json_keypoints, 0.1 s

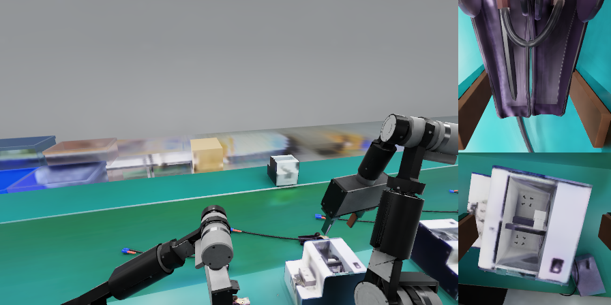R 596 -281 244, 27 8 -96, 30 -95 0, 74. L 510 39 44, -1 0 -100, -97 -24 0, 45. Base. Camera 117 -1 626, 94 1 -34, 0 -100 -2
{"right": {"points": [563.3, -291.2, 359.2, 581.2, -236.5, 243.9, 609.9, -326.1, 244.2]}, "left": {"points": [510.7, 38.7, 164.3, 478.5, 31.3, 44.4, 541.7, 46.8, 44.1]}, "base": [0.0, 0.0, 0.000]}

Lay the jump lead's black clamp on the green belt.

{"right": {"points": [563.3, -291.2, 359.1, 581.3, -236.5, 243.8, 609.8, -326.1, 244.1]}, "left": {"points": [515.1, 49.2, 201.5, 492.5, 44.2, 81.6, 536.4, 54.9, 81.4]}, "base": [-0.2, 0.0, 0.000]}
